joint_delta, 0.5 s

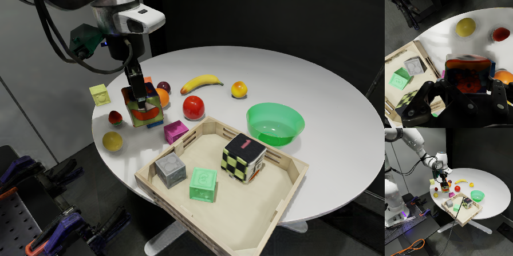R joints -6 5 2 -144 -4 150 29, 473 -31 157, 2 -2 -100, 48 88 -1, 69. Camera 210 -436 461, 56 50 -66, 64 -77 -2

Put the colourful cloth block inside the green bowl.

R457551477626537413406460
